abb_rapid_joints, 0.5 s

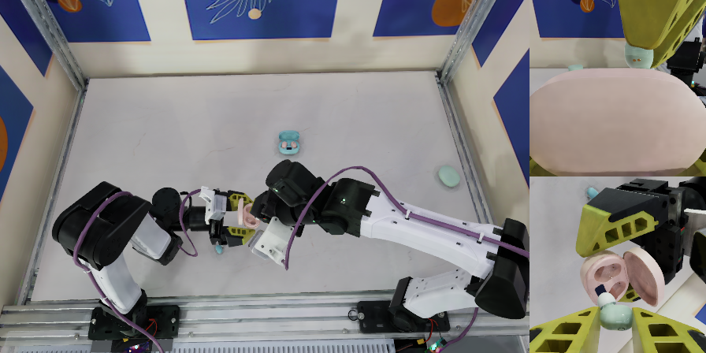R joints 61 76 64 -38 0 -99, 178 11 198, 30 57 -76, 23 73 64, 20. L joints -27 101 15 86 64 0, 193 35 139, -2 -100 0, -100 2 1, 58. Camera -179 -1 959, 51 0 -86, -2 -100 -2
T_ROB_R: MoveAbsJ [61.3,75.7,64.4,-38.4,-0.4,-98.7], vmax, fine, tool0;
T_ROB_R: g_MoveTo 19.8;
T_ROB_L: MoveAbsJ [-27.1,100.5,15.0,86.2,63.9,-0.3], vmax, fine, tool0;
T_ROB_L: g_MoveTo 58.1;

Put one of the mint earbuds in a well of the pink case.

T_ROB_R: MoveAbsJ [61.9,76.2,63.8,-37.1,-0.2,-98.8], vmax, fine, tool0;
T_ROB_R: g_MoveTo 17.3;
T_ROB_L: g_MoveTo 47.5;
